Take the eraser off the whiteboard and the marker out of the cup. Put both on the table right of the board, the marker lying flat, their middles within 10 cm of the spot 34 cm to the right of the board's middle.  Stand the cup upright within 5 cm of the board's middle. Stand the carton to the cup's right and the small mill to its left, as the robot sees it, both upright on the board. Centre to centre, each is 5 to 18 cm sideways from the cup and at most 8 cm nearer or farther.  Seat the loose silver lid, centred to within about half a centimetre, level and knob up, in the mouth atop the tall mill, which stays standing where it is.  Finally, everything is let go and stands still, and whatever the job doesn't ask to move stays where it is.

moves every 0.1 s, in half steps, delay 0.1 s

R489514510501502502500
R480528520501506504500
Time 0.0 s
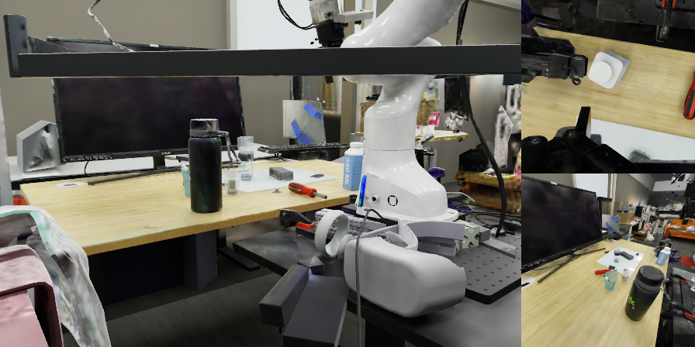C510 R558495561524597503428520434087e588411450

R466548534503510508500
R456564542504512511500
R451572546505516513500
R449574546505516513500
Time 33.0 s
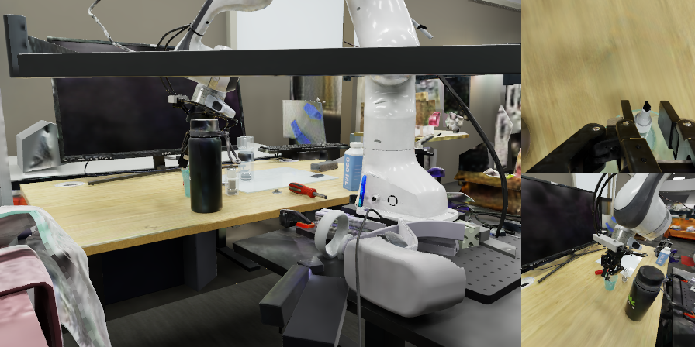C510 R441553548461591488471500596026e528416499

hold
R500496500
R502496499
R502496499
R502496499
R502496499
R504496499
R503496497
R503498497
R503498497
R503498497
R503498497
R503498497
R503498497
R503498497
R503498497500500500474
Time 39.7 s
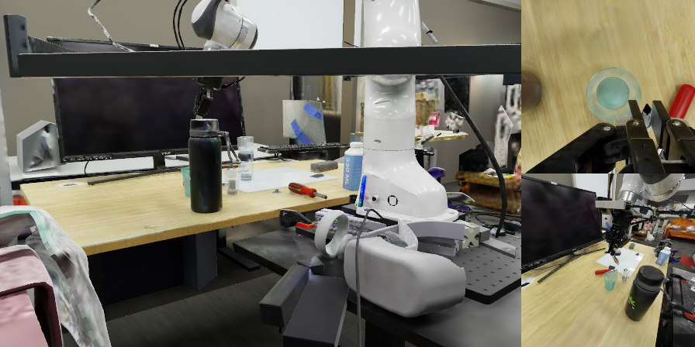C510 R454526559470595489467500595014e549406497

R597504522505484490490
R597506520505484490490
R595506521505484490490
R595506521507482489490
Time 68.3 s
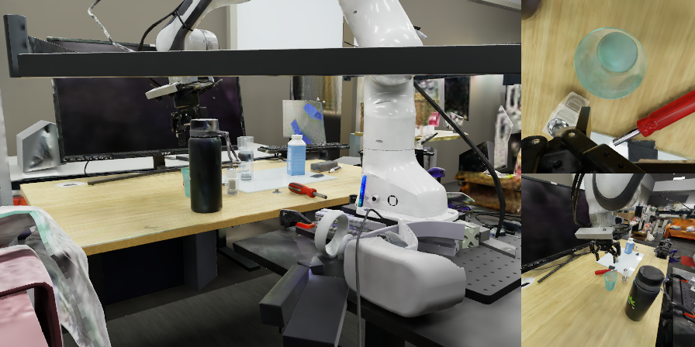C510 R447542562510599490426514566087e522420500

R485526501502508499500
R488524502502506499500
R491518503
R493510505
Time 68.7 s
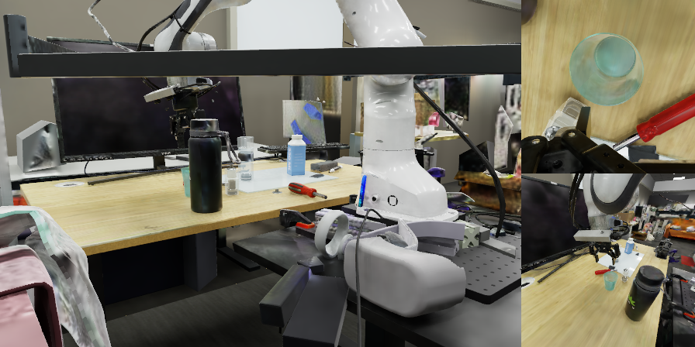C510 R446545561510599490428514568087e520422501

R497502503
R501496502
R503494501
R504494501
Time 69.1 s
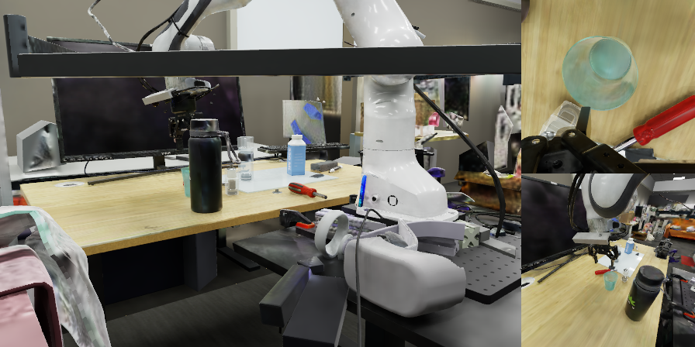C510 R445545562510599490429514569087e519423501

R504496499
R503496497
R503496497
R503496497
R503496497
R503496497
R503498497
R503498497
R503498497
R505500496
R505500496
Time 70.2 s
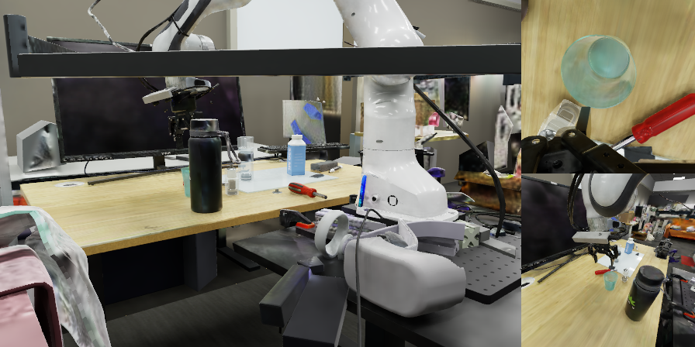C510 R445545562510599491429513569087e519422500

R505500496
R503500497
hold
hold
R495512493500500500485
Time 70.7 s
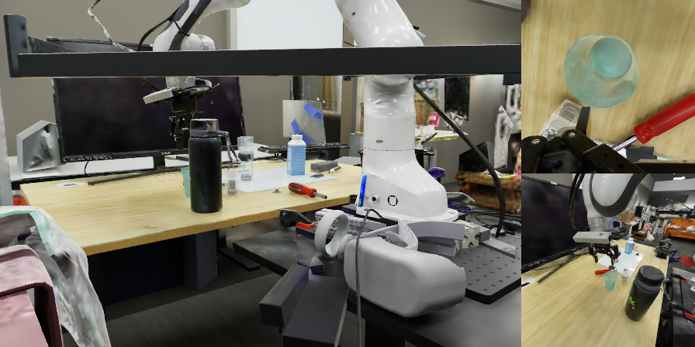C510 R445545562510599490429514569087e519422500

R491524486500500500485
R486544480500500500472
R482560479503500501483
R484570485503500501470
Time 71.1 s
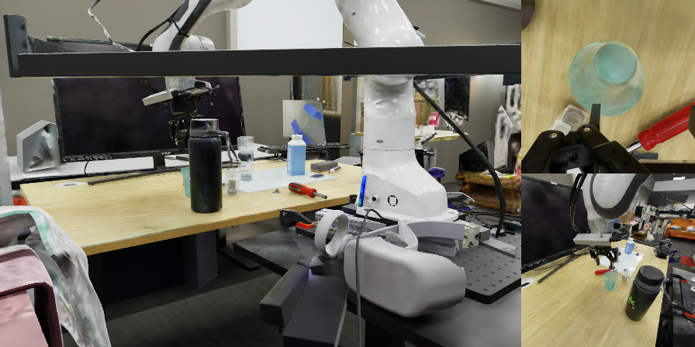C510 R445548559510599489428514568064e519423500

R486576492502502499478
R489570500502502499488
R491562505
R490544508503502501460
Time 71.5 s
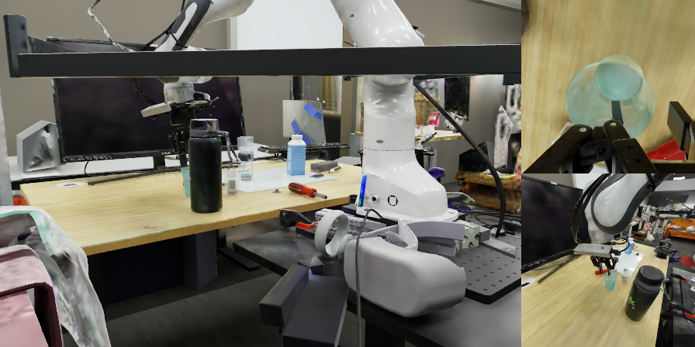C510 R445556556510599490429514569041e516425500

R488530509503500501460
R488520509501500502461
R488514509501500502472
R488514509501500502481
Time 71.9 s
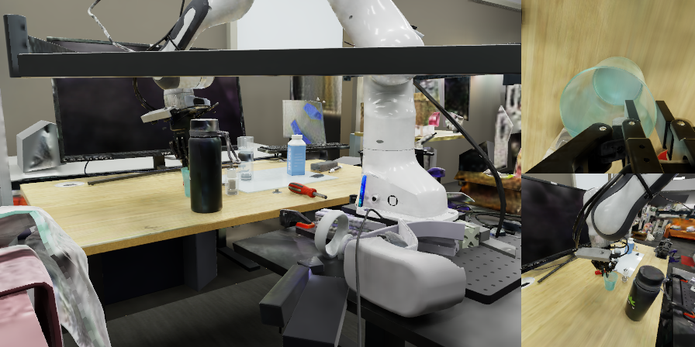C510 R445558556510599490429514569009e515426500

R488514509501500502491
R490514508
R490514508
R490514508
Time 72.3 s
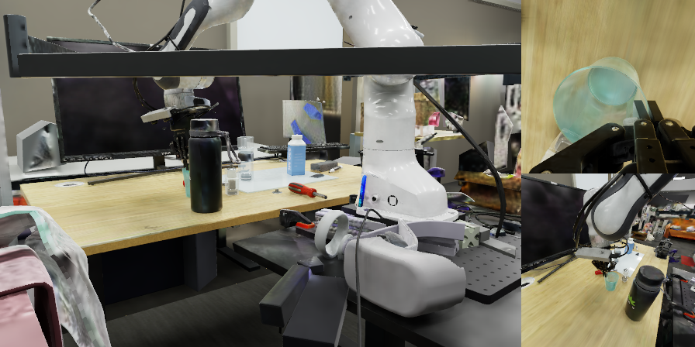C510 R445558556510599490429514569004e515426500

R490514508
R490514508
R490514508
R492514507
R492500507
R492488507
R492466507
R494444507
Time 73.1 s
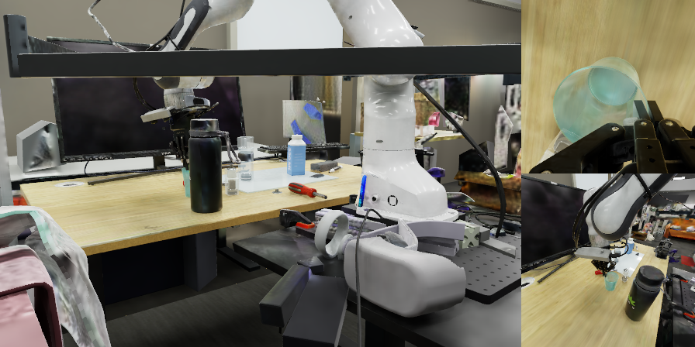C510 R444558557509599490429513569004e515426500

R498448505
R505456502
R511468500
R515478501499500492496
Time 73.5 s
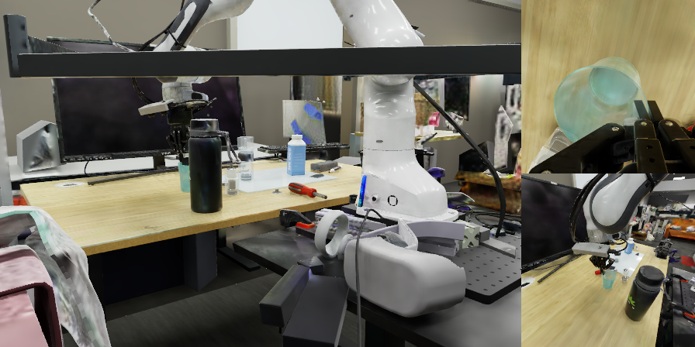C510 R442553557507599490428511569004e516425500

R513484502500500494496
R510490503
R504494501
hold
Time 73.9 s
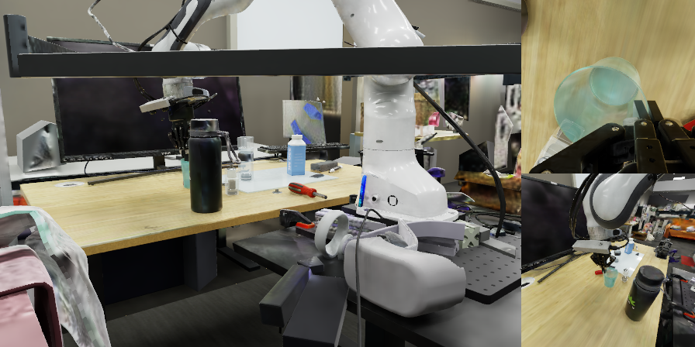C510 R444551557509599490428513569004e517424500

hold
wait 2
R500484506
R503466514
R512452534
